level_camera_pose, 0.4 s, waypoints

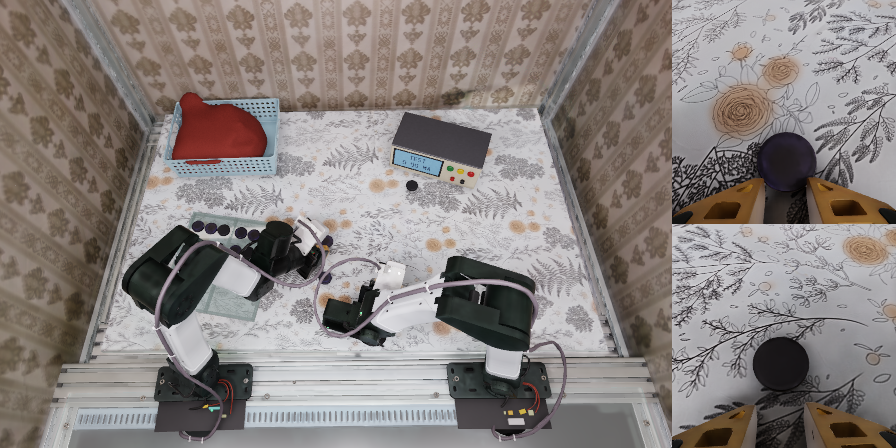R 86 930 362, 25 61 75, 95 -1 -31, 22. L -73 932 468, 59 57 57, 69 0 -72, 21. Camera 944, -3 87 49, 100 4 0
R522733341525561575595499469022 L482733367559557557569500428021

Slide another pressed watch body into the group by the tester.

R522732341525561575595499469022 L491737374560560553567500426022
